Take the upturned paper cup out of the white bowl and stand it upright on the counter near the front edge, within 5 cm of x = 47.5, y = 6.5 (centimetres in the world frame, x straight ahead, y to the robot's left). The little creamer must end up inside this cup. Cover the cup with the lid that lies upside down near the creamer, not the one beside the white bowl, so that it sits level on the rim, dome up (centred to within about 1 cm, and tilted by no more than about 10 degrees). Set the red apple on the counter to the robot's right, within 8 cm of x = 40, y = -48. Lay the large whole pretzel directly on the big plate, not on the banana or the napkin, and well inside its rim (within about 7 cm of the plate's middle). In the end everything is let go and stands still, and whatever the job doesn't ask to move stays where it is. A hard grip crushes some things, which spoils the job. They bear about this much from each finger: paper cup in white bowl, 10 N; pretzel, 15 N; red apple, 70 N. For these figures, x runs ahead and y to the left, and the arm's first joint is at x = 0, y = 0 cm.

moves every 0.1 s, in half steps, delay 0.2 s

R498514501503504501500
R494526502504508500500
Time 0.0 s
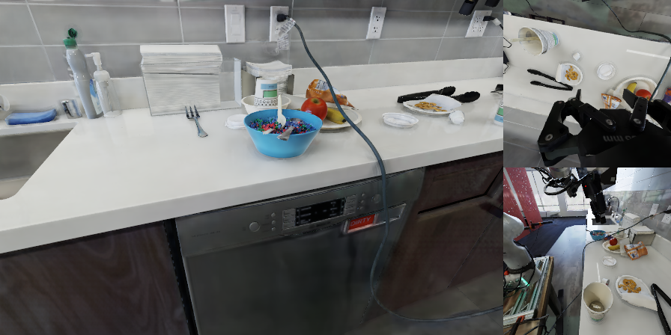C530 R623496409505595532411519458089e673417282

R489554504510516503500
R484576508514522503500
R486572509513522501500
R487578511516526503500
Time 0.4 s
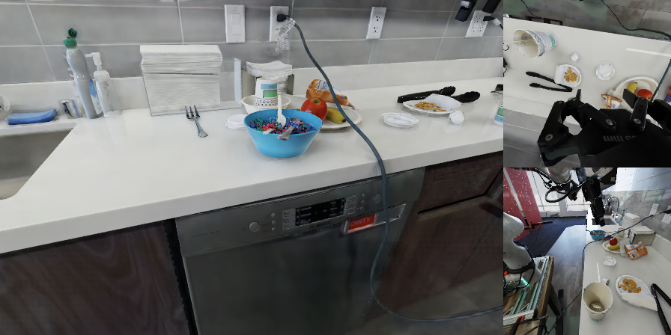C530 R621501408505594534409518463089e671417283

R486580514518530504500
R488574513518528504500
R483572513518532504500
R480568514522538507500
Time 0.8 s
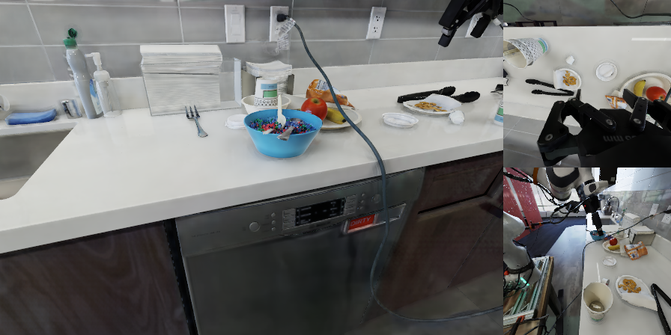C530 R619512409508592539405519475089e668416285

R477556517524542508500
R476550515526544507500
R474542516527546509500
R474538516527546509500
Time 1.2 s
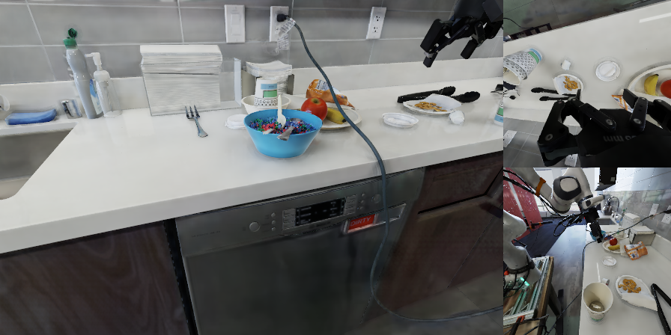C530 R615523410515587547402518498089e661416289

R471536519528546511500
R468534523526546512500
R465544526525548510500
R465550528524546508500
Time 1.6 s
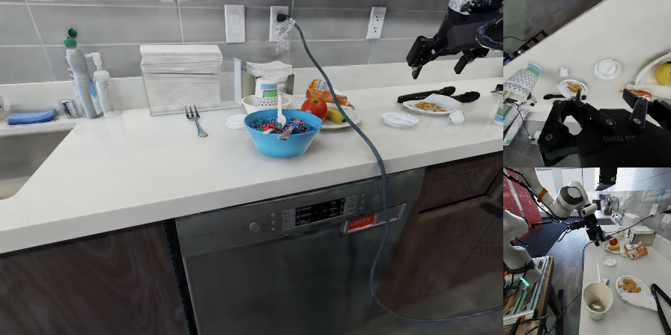C530 R612530410523581554403512523089e655416295

R469542526517536506500
R471542526513528506500
R476536528510524505500
R480534527510520505500
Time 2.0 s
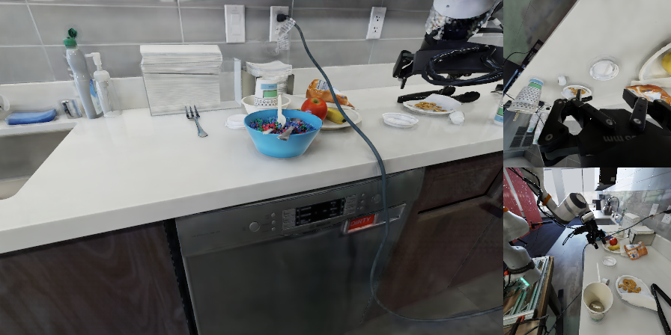C530 R608537410531577556409506541089e652416304

R480530522510518503500
R484524521508514504500
R485516518507512502500
R487514517506510500500
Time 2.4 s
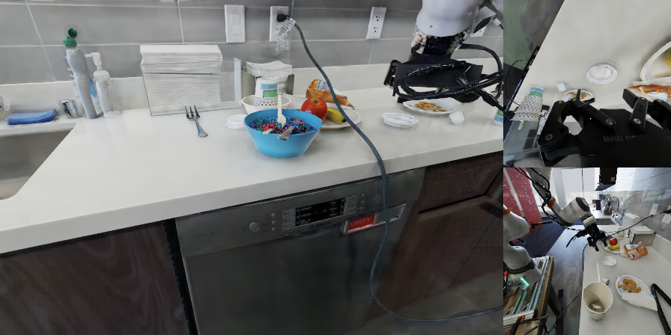C530 R606542412534575556413503549089e652418313

R487512516506510500500
R486514514506508500500
R483514513506508500500
R487508511506506500500
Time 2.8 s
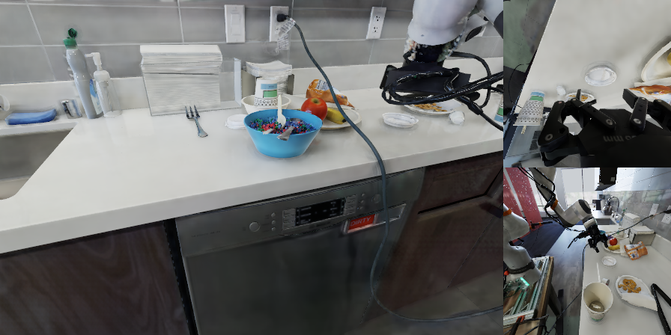C530 R605544413536575556415501553089e652419318

R487502511506504498500
R492498512506502498500
R492494512
R493494509
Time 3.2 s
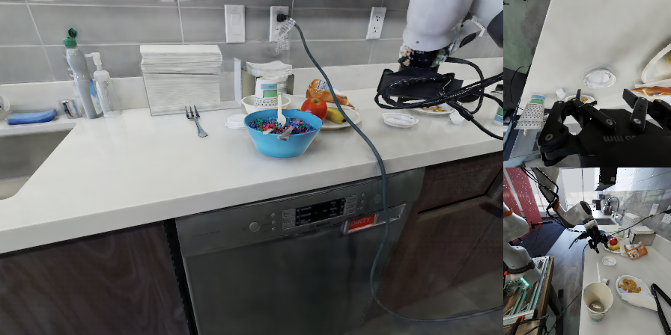C530 R604546413537575556416501555089e651420321

R493494509
R494496507
R496498506
hold
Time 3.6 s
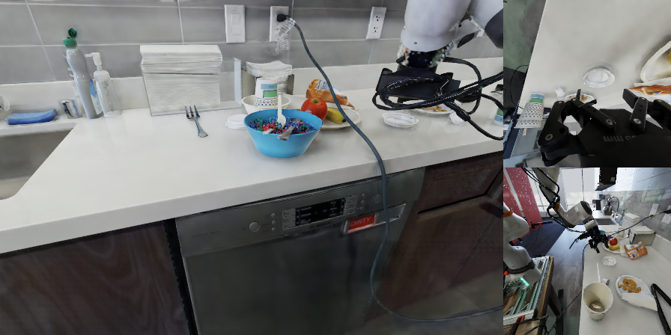C530 R603545414537573557416500555089e651420322

hold
hold
hold
hold
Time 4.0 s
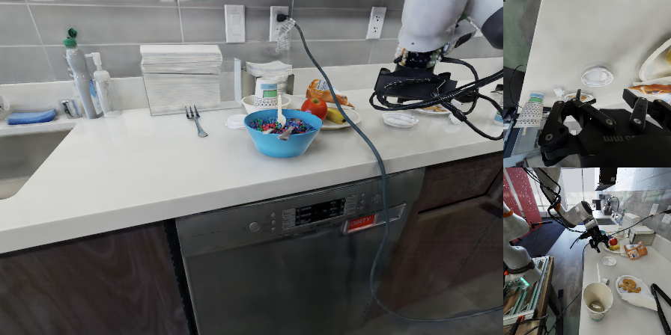C530 R603545414538573557417500555089e651420323

hold
R502506499
R502514499
R503532501
R503548501
R503560503
R504562505
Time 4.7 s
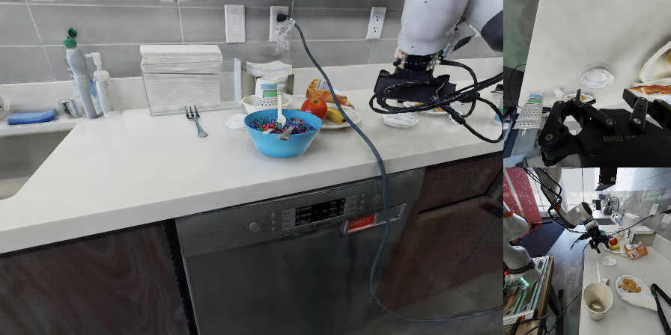C530 R603548414538572558416500555089e651421326

R502554506
R500536506
R498528507
R498522507
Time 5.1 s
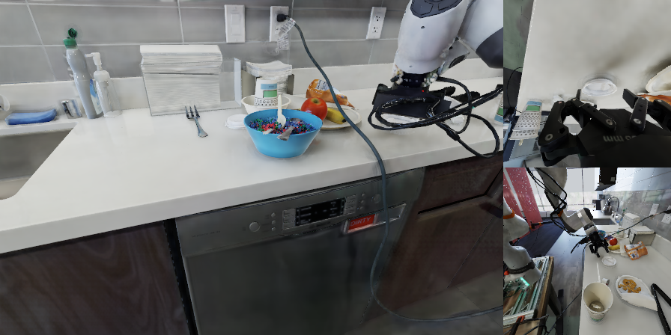C530 R604556415538573557416500555089e651424332

R501520508
R502520506
R503520508
R503520508
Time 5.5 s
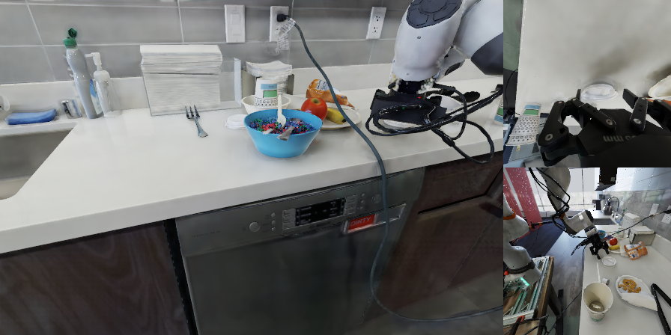C530 R604559416538573557416500555089e650425335

R502516506
R502512506
R501508504
R501506504
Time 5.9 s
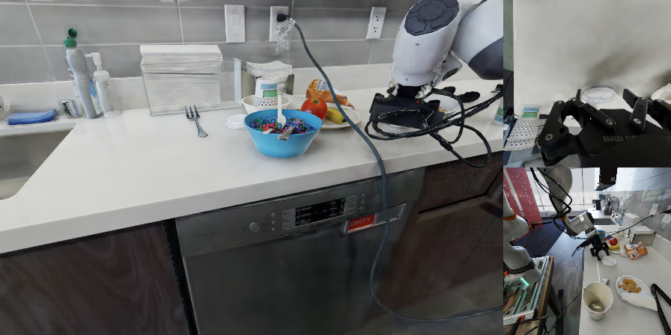C530 R604561416538573557416500555089e650426337

R501504502
hold
hold
hold
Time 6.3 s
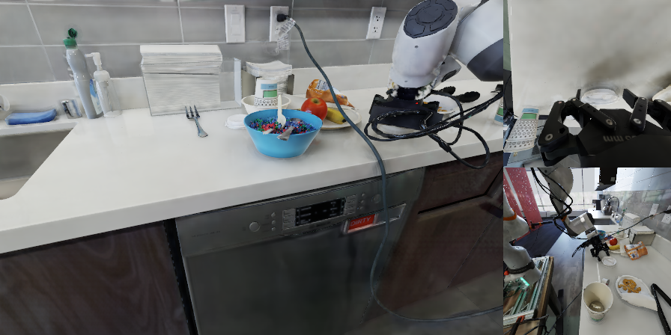C530 R605562417538573557416500555089e650427338

R501500504
R501500504
R505500509
R506502511
R509502512
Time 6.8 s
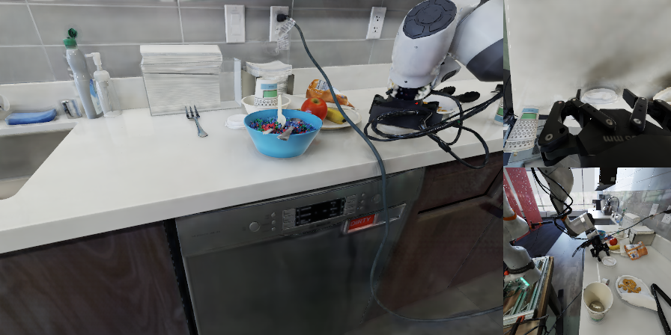C530 R605562417538573557417500555089e650427338

R507502512
R507502512
R507502512
R504504511
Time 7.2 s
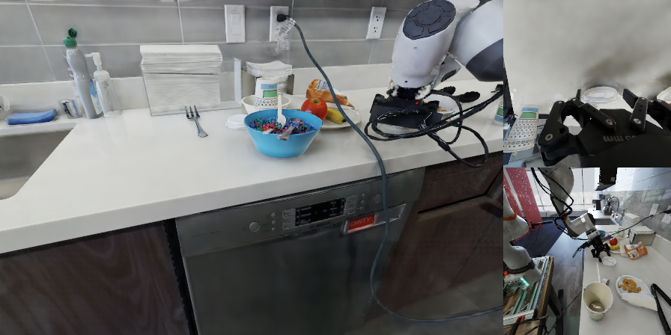C530 R607562419539572558417500556089e650427339

R503504509
R502504506
R499504503
R498504501
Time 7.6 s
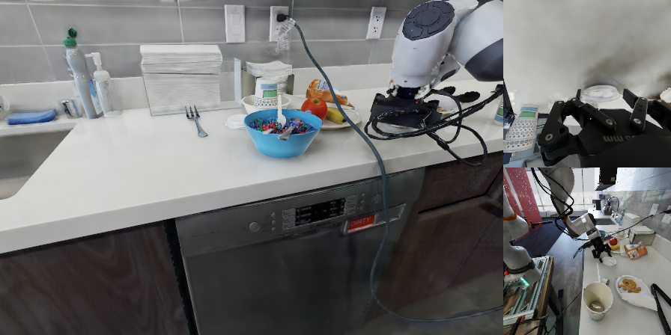C530 R607562421539572558417500556089e651427339

R498504501
hold
hold
hold
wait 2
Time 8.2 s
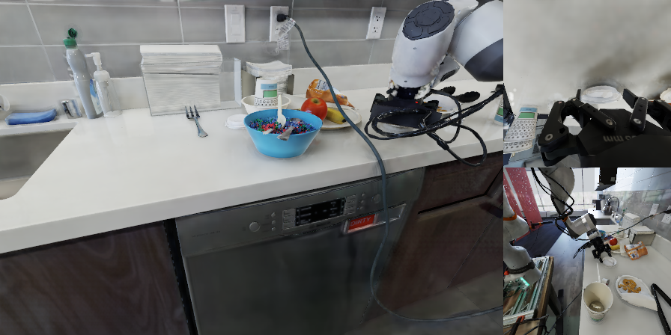C530 R607562421538572557417500556089e651428339

R500500500498500501482
R500500500500500500482
R499500498500500500483
R501500497500500500483
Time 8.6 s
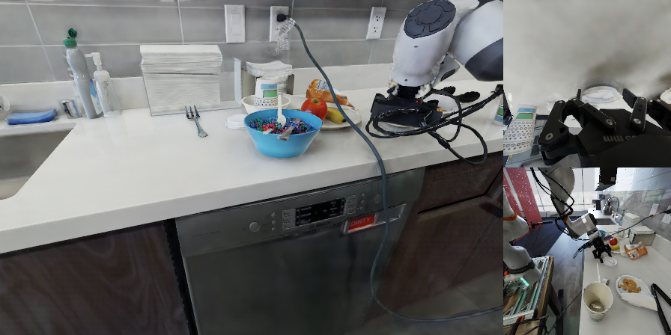C530 R607562421538573557416500555087e651428339

R501500497500500500483
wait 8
R499492496
R498486494
R497468492496502501490
R499450492495502504490
R501432497486502509490
R504418500480502514490
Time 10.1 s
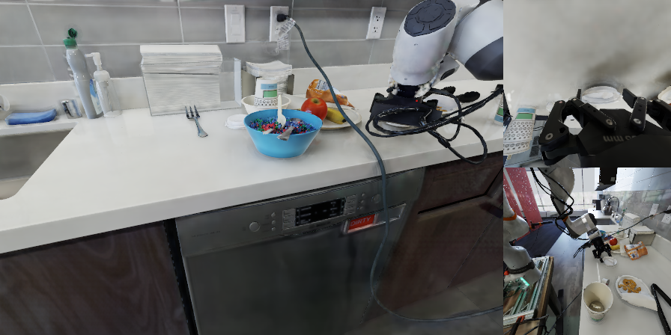C530 R606561420537575556416500555087e652426337

R510412505471504519490
R511412507466504523490
R510420509463502526490
R506430511461502527490
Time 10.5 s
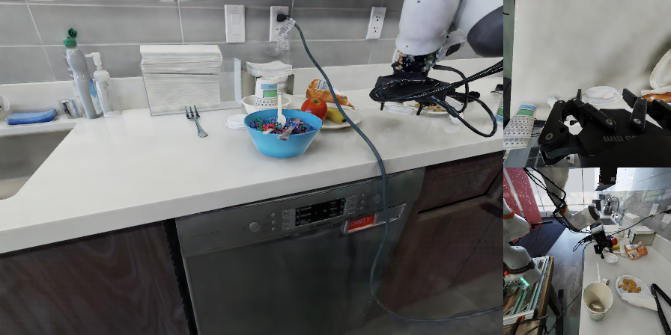C530 R607551421530585543417500556087e654422330

R502446510462502529490
R495460508460502530490
R489474506458502530490
R489482504456502531490
